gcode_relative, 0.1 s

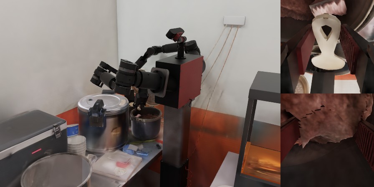R 515 -244 96, -23 16 -96, -97 7 24, 64. L 342 -117 231, 48 -40 -78, 55 83 -9, 32. Camera -763 1386 1045, 55 -76 -34, -81 -59 0

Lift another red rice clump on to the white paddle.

T1 G91 G1 X1.2 Y0.3 Z-1.0 A0.1 B-0.5 C-0.1 S65.3
T2 G91 G1 X0.0 Y0.0 Z0.0 A0.0 B0.0 C0.0 S0.0
